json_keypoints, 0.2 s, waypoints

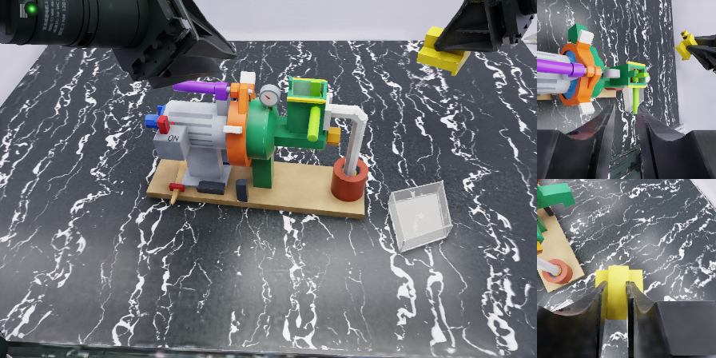R 379 -198 229, 52 71 -47, 83 -54 11, 20. L 268 76 264, 74 -50 -45, -6 -72 69, 25. Camera -104 -8 483, 67 5 -74, 6 -100 -2
{"right": {"points": [316.5, -282.8, 285.5, 362.8, -187.0, 226.8, 395.8, -208.5, 231.0]}, "left": {"points": [178.7, 135.9, 317.6, 266.2, 60.0, 279.1, 269.0, 92.2, 248.1]}}

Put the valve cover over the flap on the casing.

{"right": {"points": [295.9, -257.7, 278.8, 330.4, -157.3, 222.0, 348.9, -164.9, 223.4]}, "left": {"points": [178.6, 135.9, 317.7, 266.0, 60.0, 279.2, 268.9, 91.9, 248.4]}}
